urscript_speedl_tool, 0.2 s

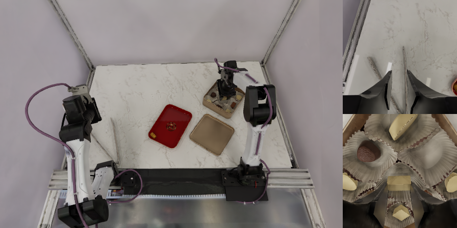R 265 909 635, -4 94 33, 99 0 14, 35. L -369 711 428, -20 58 79, 97 0 25, 23. Camera 945, -3 86 50, 100 4 0

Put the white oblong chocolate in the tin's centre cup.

speedl(in_tool([0.011, 0.000, -0.031, -0.04, 0.05, -0.01]), a=5) # right
rq_move(110) # right
speedl(in_tool([0.000, 0.000, 0.000, 0.00, 0.00, 0.00]), a=5) # left
rq_move(186) # left
